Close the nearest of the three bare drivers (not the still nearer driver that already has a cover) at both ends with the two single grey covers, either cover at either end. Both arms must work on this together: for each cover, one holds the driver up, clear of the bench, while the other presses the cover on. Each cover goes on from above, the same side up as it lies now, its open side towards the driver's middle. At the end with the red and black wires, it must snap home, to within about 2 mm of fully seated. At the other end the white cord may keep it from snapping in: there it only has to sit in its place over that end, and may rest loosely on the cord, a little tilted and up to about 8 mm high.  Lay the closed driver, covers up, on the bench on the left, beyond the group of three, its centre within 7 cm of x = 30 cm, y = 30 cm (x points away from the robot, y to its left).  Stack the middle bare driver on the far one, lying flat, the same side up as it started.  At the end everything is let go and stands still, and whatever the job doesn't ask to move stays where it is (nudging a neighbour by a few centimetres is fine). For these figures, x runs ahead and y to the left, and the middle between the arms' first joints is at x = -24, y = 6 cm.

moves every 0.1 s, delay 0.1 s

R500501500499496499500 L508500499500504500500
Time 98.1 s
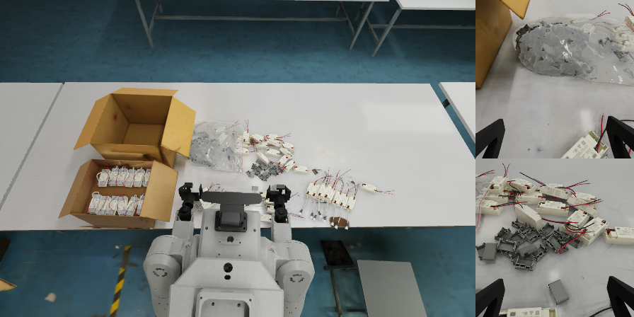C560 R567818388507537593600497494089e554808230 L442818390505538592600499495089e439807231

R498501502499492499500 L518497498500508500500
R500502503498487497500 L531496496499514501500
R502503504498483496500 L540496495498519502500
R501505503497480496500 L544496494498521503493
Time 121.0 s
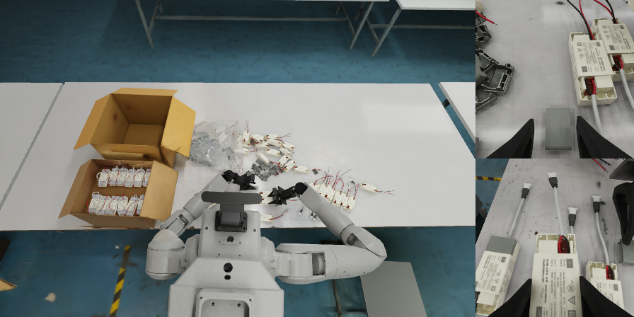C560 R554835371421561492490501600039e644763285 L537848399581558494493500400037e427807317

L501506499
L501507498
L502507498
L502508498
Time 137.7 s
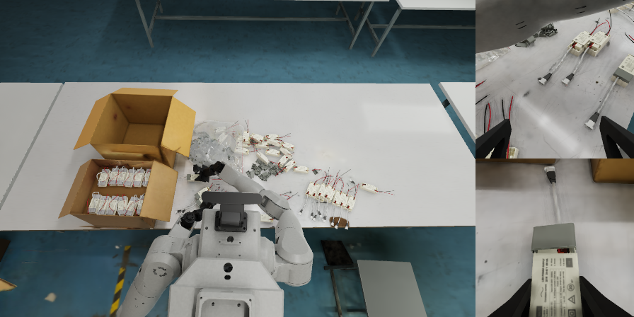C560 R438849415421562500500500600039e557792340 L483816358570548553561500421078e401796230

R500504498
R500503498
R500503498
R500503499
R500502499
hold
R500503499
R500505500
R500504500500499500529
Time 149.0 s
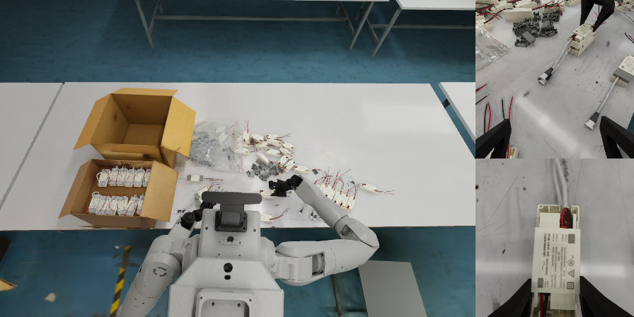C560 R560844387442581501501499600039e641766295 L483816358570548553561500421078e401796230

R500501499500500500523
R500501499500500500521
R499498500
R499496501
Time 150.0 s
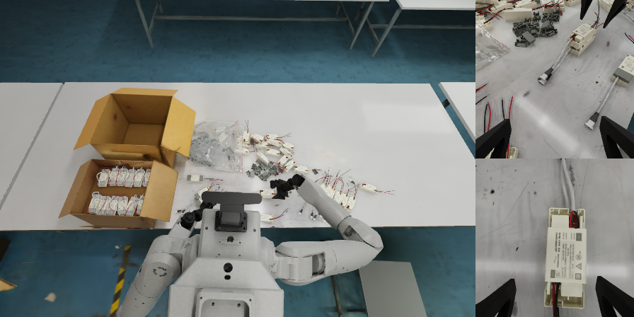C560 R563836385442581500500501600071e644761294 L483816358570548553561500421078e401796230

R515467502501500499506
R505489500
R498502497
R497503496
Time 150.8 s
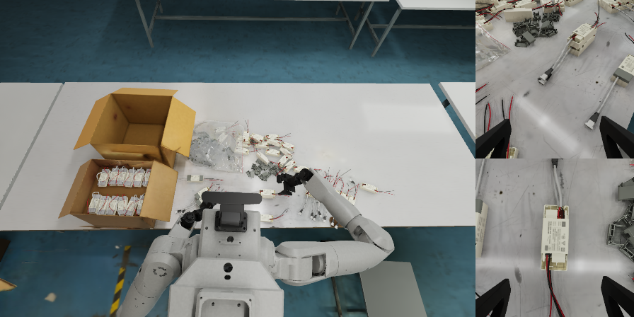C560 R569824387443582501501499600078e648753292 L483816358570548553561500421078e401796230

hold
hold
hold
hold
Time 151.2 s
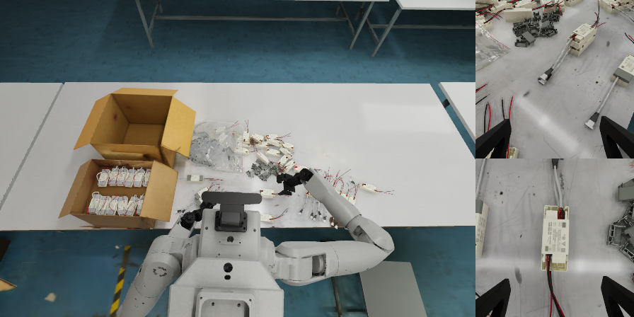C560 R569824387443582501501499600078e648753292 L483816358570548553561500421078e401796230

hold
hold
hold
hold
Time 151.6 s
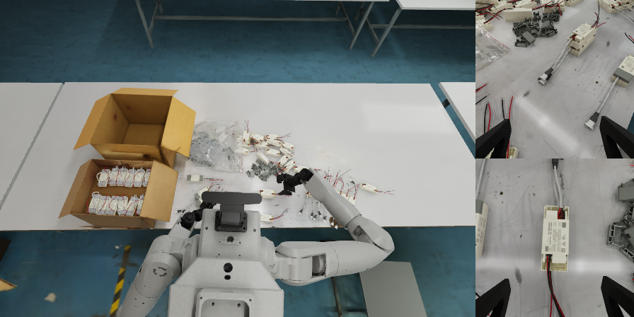C560 R569824387443582501501499600078e648753292 L483816358570548553561500421078e401796230

hold
hold
hold
hold
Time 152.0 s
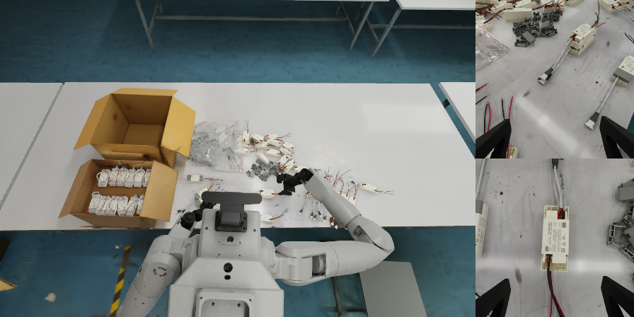C560 R569824387443582501501499600078e648753292 L483816358570548553561500421078e401796230

done
